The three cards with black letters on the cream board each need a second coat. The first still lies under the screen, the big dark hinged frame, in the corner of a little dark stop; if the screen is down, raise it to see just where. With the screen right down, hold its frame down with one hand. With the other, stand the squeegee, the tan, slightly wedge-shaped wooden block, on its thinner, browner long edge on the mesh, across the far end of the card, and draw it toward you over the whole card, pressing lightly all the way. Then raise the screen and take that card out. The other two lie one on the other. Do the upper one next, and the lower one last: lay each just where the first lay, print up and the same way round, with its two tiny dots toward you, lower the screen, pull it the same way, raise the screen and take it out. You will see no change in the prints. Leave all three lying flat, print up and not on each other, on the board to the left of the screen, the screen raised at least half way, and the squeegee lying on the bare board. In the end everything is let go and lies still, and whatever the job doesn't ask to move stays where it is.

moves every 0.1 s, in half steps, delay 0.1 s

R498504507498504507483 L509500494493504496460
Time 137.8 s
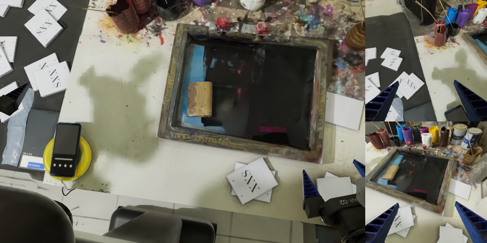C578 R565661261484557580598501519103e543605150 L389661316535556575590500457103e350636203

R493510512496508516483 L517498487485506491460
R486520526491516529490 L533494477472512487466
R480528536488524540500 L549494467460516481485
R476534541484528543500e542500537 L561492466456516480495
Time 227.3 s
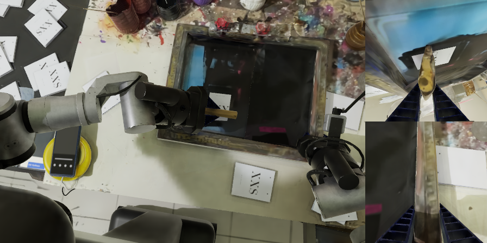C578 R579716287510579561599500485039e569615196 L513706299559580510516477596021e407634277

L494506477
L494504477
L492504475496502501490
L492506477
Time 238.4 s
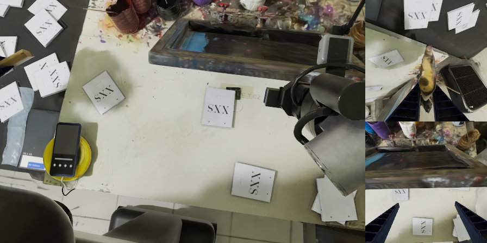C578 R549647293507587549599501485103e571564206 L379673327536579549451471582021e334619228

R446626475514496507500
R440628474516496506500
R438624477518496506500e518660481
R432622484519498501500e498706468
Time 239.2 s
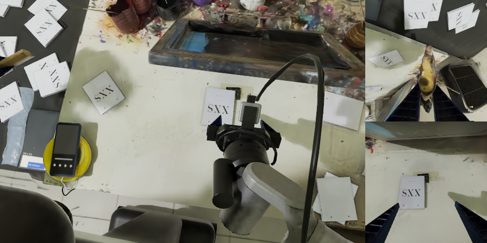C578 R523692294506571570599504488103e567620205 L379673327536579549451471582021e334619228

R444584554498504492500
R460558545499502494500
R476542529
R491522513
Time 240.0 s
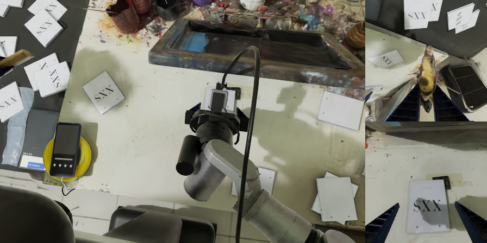C578 R512708306510571570599501485103e551640215 L379673327536579549451471582021e334619228

R501504498
R501504498
R501504496
R500502498
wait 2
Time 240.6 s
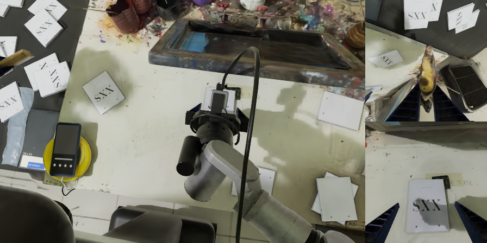C578 R512708306510571570599500485103e551640215 L379673327536579549451471582021e334619228

hold
R500508500
R500516500
R500524498
R500532498
R500532498
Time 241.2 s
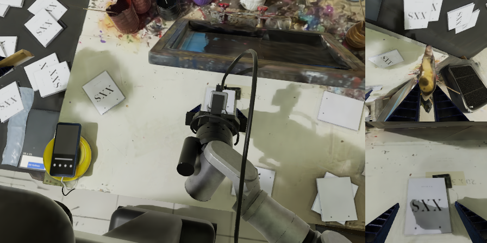C578 R512712306510571570599500486103e550641214 L379673327536579549451471582021e334619228

R501526498
R501518498
R501510498
R500504498
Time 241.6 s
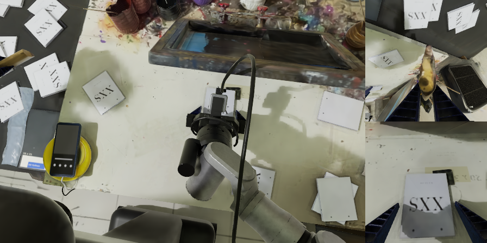C578 R513716306510571570599500486103e549642214 L379673327536579549451471582021e334619228

hold
hold
hold
R498500500500500500473
R500500500500500498473
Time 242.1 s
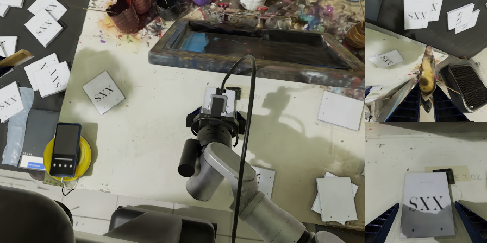C578 R512716305510571570599500486097e548642214 L379673327536579549451471582021e334619228

R500496500500500498485
R500492502502500500491
R485472504502496500491
R472456503500494500491
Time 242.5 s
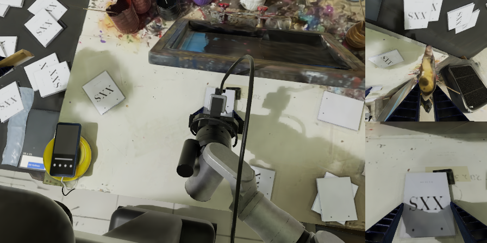C578 R512715305510571570599499486085e548642214 L379673327536579549451471582021e334619228

R433448513502488500490
R403452517503482497490
R374468522503476497490
R369482528503476495490
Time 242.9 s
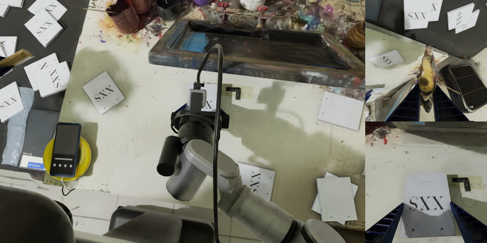C578 R497707307504570571600498496085e544644220 L379673327536579549451471582021e334619228

R372494541503478495490e417528554
R379500552501478496490e414518559
R394506571498482500490
R405508587495486503490
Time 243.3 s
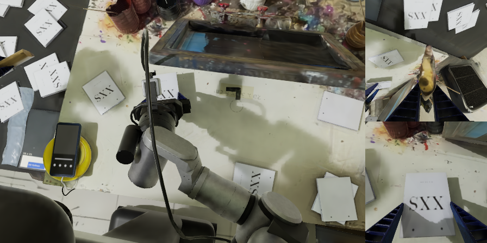C578 R470706316494570571599497512085e528649231 L379673327536579549451471582021e334619228

R436520581496492501490
R457532565498494500490
R484544533
R498538515
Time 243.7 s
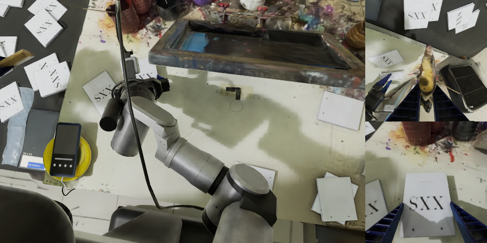C578 R456712330487571569598499519085e515646243 L379673327536579549451471582021e334619228

R503528503e500490515
R500516500e504488517
R501502506
hold
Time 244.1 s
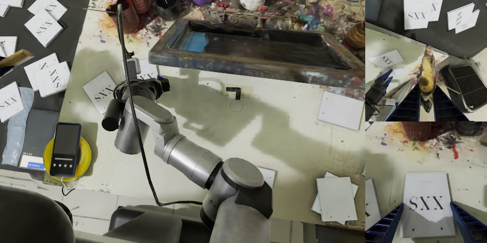C578 R456716331488572569598499519085e514645246 L379673327536579549451471582021e334619228

hold
hold
R502500500498500500519
R502498500498500500519
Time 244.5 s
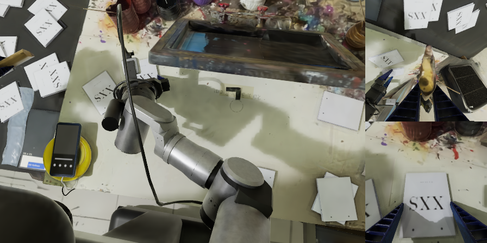C578 R456716331487572568598499519088e514645246 L379673327536579549451471582021e334619228

R504480499500500498513
R501466496
R509454471488498495500e529476524
R521448445476496488500e535468532
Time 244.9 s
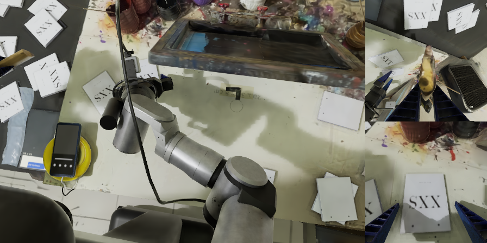C578 R458713329489574566598498519103e516643247 L379673327536579549451471582021e334619228

R532448424466488482500
R543462402456484482500
R559470402456478489500
R566474404455474495500
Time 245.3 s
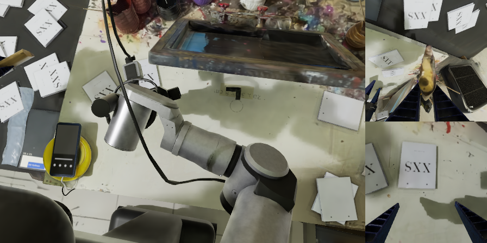C578 R466705310495591542595492529103e525637251 L379673327536579549451471582021e334619228

R580478411462470504500
R582478419468468512500
R594484422473466515500
R595486428480464520500
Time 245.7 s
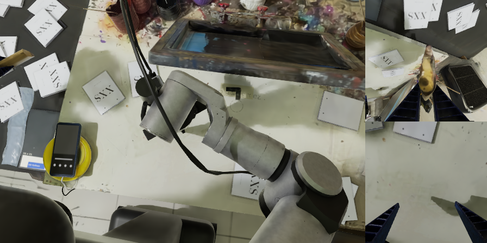C578 R484702291485598513585506552103e543630246 L379673327536579549451471582021e334619228

R601492428490464519500
R601498428496464517500
R599504427503462512500
R599510427508462508500
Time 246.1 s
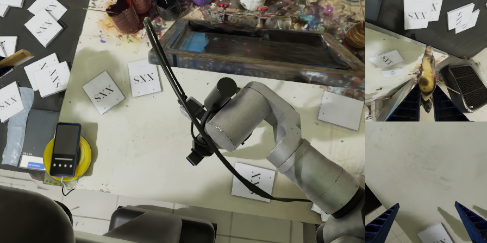C578 R505701276471596500565519573103e562620230 L379673327536579549451471582021e334619228

R595518420513460503500
R595524422516460498500
R585528422517460494500
R580530428518464491500
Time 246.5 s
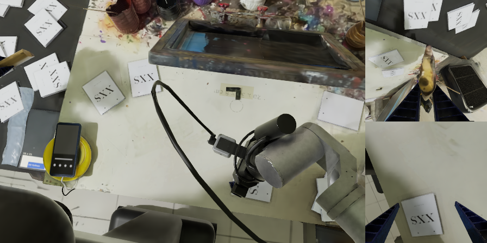C578 R526705261471596502539510592103e572607212 L379673327536579549451471582021e334619228

R553524443513472495500
R534518456507482494500
R511506481505492497500
R499502490
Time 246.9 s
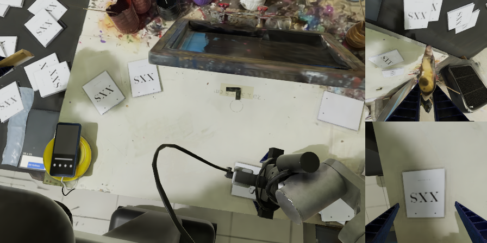C578 R537709252476597506522499597103e574598203 L379673327536579549451471582021e334619228

R495498497
hold
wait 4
R500508500
R500516500
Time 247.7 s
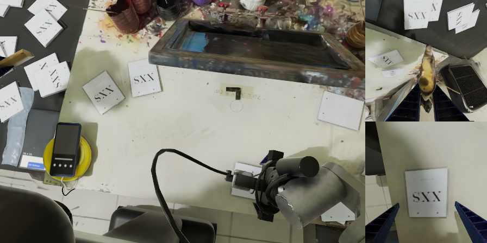C578 R536709251475597506522499598103e574598202 L379673327536579549451471582021e334619228

R500526500
R500532500
R502528500
R502524500
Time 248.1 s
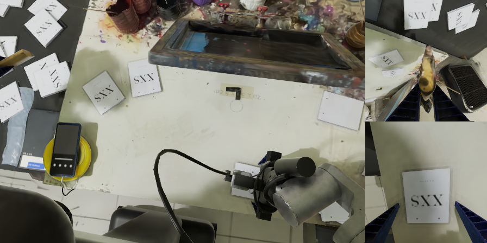C578 R536715251475597506522499598103e573602202 L379673327536579549451471582021e334619228

R500516502
R500510502
R500504502
Re502494510
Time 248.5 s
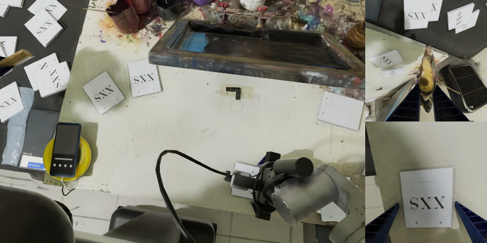C578 R536717251475597506522499597103e573604202 L379673327536579549451471582021e334619228

Re502494510
hold
hold
hold
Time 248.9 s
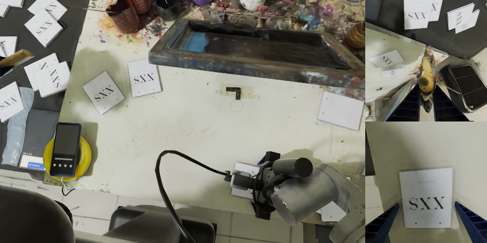C578 R536717251475597507522499598103e573604203 L379673327536579549451471582021e334619228

hold
R502500500498500500473
R502500501500500500473
R502498501500500500485
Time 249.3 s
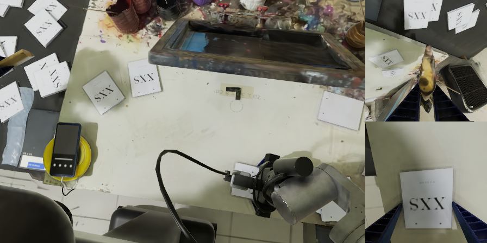C578 R536717251475597506522500598089e573604204 L379673327536579549451471582021e334619228

R502496500500500500490
R499482504500504500490
R492466510500508500490
R483452529502520501490
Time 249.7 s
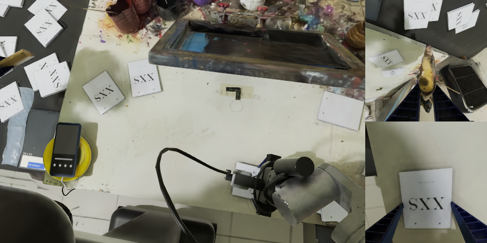C578 R536715251476597506524500597087e573602204 L379673327536579549451471582021e334619228

R475446548503534503490
R467456564505544503490
R463468572507552502490
R457478573507554504490
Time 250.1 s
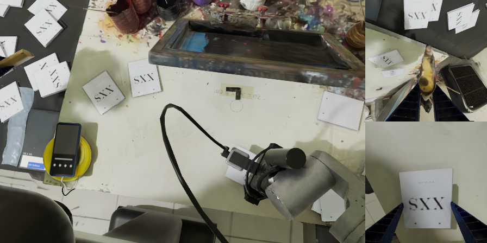C578 R532707261478596515551498586087e573602205 L379673327536579549451471582021e334619228

R459486573508554506490
R461490572508552506490
R462494570508552506490
R463498572510554506490
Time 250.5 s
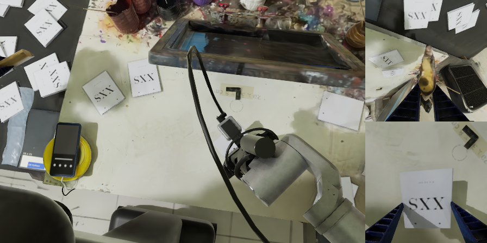C578 R524704276484595528582497558087e569614210 L379673327536579549451471582021e334619228

R464500569507556504490
R467506571507554504490
R468512574507554504490
R471524572505552505490
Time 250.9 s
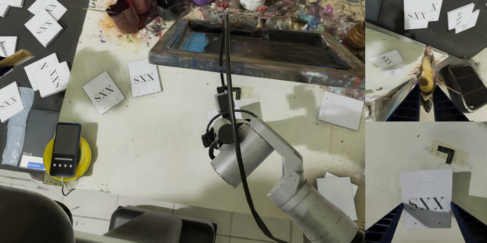C578 R517705291495592539598497519087e560630217 L379673327536579549451471582021e334619228

R471530572505548503490
R482526550502534501490
R486518535500522502490
R496510516498512500490
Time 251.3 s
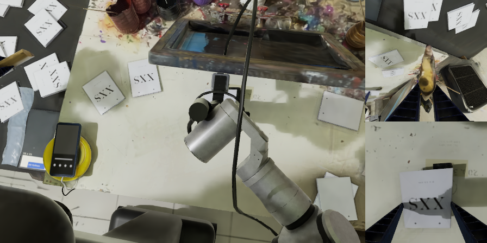C578 R512710304506591542599499488087e547640225 L379673327536579549451471582021e334619228

R497504505
hold
hold
hold
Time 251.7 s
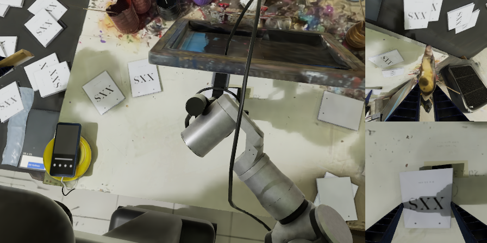C578 R512711305507591541599499485087e545641227 L379673327536579549451471582021e334619228

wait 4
R500504500
R502508500
R502516500
R504524499500498500490
R503524497
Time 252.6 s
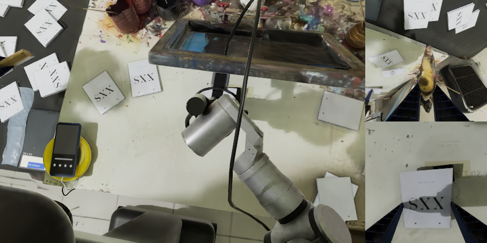C578 R512713305507591542599500485087e545641227 L379673327536579549451471582021e334619228

R503520497
R501514498
R501512496
R500508494
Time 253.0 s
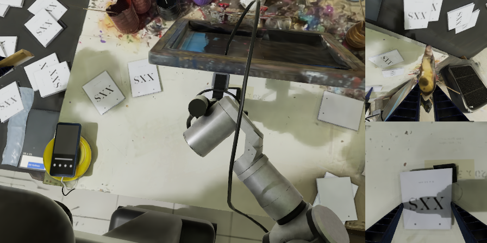C578 R512716306506591542599500486087e544642227 L379673327536579549451471582021e334619228

R500506494
R500504494
R501504496
R501504496
R501504496
R501504496
R501504496
R501502496
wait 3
R501500498500500500517
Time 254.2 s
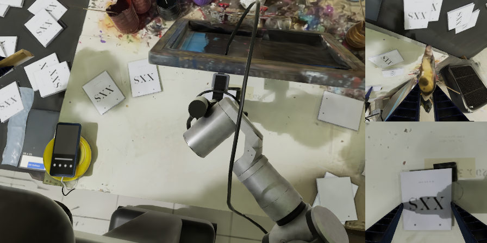C578 R512717305506591542599500485087e544642226 L379673327536579549451471582021e334619228

R500498498500500500517
R503474495502500501512
R505456488
R524438459509498504500
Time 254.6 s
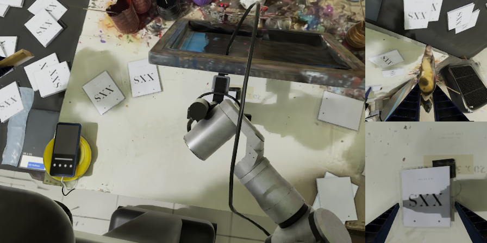C578 R513715303506591541599499486103e547641223 L379673327536579549451471582021e334619228

R537426435515496509500
R552420422515496511500
R557412423515496511500
R563402440512496505500
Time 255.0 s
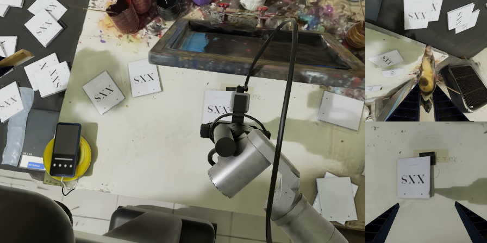C578 R522700289500588548599506489103e560630207 L379673327536579549451471582021e334619228

R566396458507496504500
R566384493500498500500
R568380514493500496500
R563372537494502493500
